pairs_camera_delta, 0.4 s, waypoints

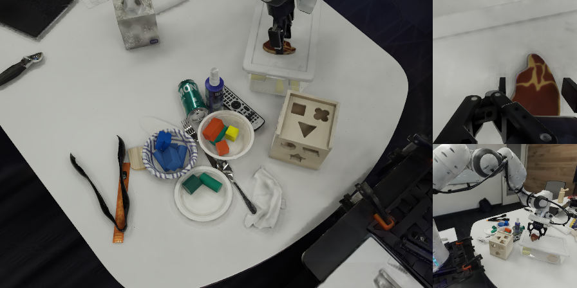R 192 -285 1020, 22 58 79, -39 79 -47, 66. Camera 918, 0 -45 -89

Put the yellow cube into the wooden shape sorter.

position x=-4 y=-3 z=-33 rotation rx=+0.6 ry=-0.7 rz=+0.4 grip=+1
